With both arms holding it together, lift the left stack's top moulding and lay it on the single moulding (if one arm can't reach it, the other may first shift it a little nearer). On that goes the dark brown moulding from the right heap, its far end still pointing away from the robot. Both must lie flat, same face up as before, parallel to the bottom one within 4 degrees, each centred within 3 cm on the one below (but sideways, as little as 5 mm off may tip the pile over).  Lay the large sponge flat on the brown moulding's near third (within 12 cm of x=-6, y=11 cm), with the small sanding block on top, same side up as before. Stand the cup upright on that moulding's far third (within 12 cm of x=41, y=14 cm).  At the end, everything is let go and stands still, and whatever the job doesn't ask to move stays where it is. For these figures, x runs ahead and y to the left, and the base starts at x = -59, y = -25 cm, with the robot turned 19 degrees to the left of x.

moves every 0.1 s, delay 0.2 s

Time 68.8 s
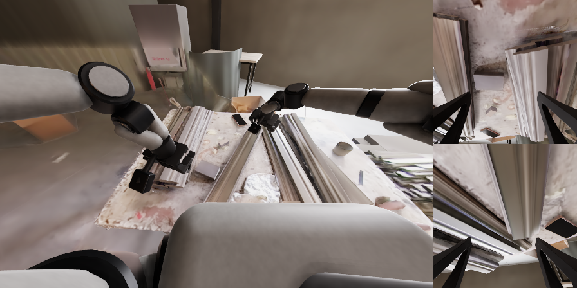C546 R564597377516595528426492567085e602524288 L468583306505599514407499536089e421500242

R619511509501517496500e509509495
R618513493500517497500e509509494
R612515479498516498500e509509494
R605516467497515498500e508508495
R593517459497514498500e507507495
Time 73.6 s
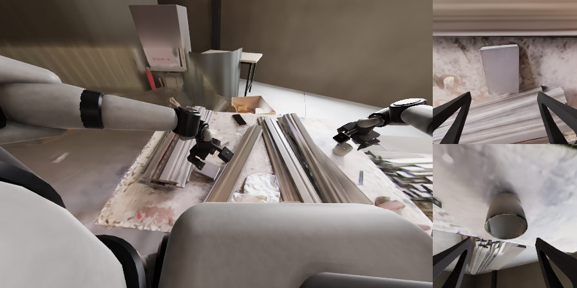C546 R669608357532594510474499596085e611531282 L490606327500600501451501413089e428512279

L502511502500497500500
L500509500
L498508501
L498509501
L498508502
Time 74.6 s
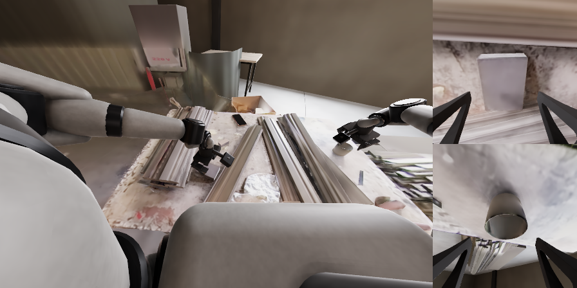C546 R669608357532594510474499596085e611531282 L491615327501600499456500410089e429518284

L498502502
L498502502
L498501502
L498501502
L498501502
L499501501
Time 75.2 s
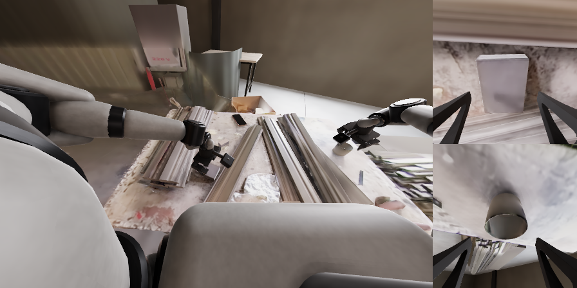C546 R669608357532594510474499596085e611531282 L491616327500600500456500410089e430519284

hold
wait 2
L499510501
L498520501
L498523499
L501518498
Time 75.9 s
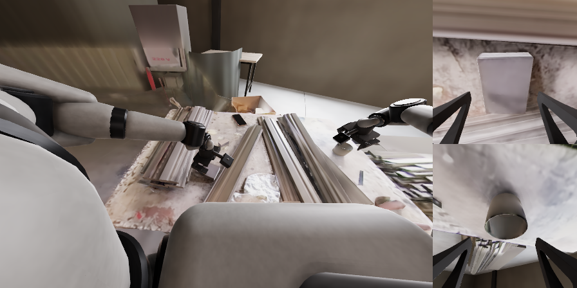C546 R669608357532594510474499596085e611531282 L490618328500600501456501410089e430520285

L502508500500501499464
L502503499500501499464
L500500500500501500478
L500500499499501500489
L500500499499500500490
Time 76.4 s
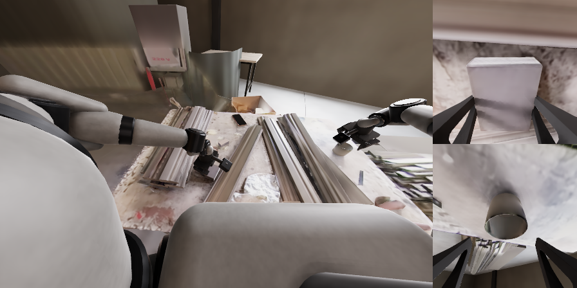C546 R669608357532594510474499596085e611531282 L490624328500600500457500410064e430524287

L501500499500500499491
L501500500500500499491
hold
hold
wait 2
L500490499
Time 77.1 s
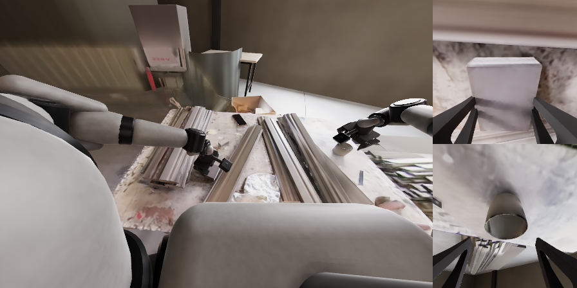C546 R669608357532594510474499596085e611531282 L490624328500600500456501410063e430524286

L500480499
L500465500
L501453502
L500459503
L499471501
L499485499
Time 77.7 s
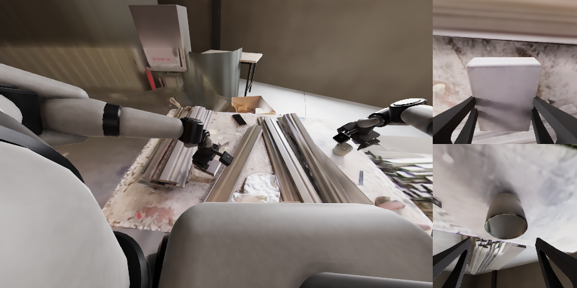C546 R669608357532594510474499596085e611531282 L491612328501600501456501410063e429517283

L500494498
L500497499
L500497499
L500497499
L500497499
L501497500
L501498500
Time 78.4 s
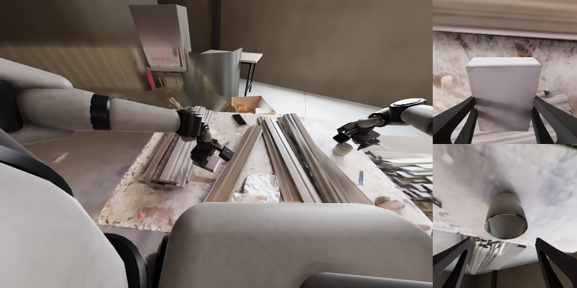C546 R669608357532594510474499596085e611531282 L490607328501600501456501410063e428514280

hold
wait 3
L505499490500501501490
L510499479
L513500470499502500490
L513501469
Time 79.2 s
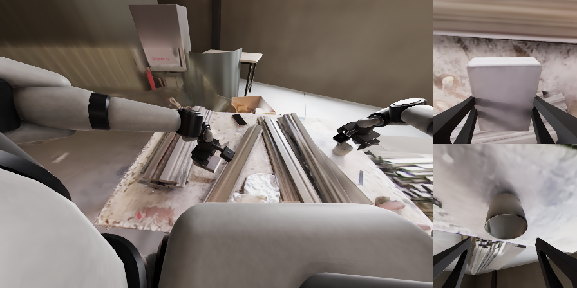C546 R669608357532594510474499596085e611531282 L492606325500600500456500410064e428513280

L514499471501501500490
L515499470501502501490
L516499468e510493506
L517500468501502500490e512493508
L509499484
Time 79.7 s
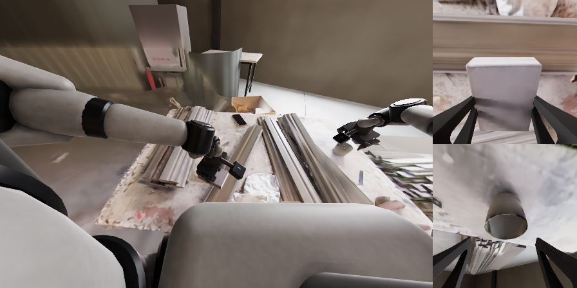C546 R669608357532594510474499596085e611531282 L499606306500600498453498412064e430512281

L510500483
L511501475501501500490
L514502472499503500490e513499512
L508511485e513501512
L501518499
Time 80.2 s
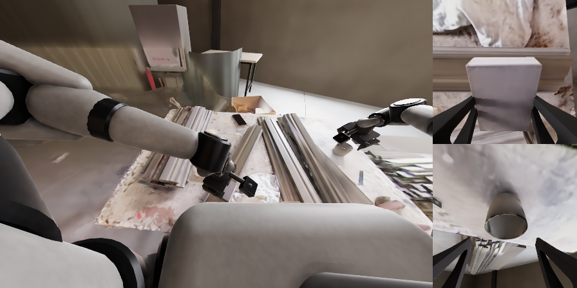C546 R669608357532594510474499596085e611531282 L505605296500600499451499413064e434512284

L498518504
L499514500
L500508503
L498505503e503497501
L498503503502500500525e503496500
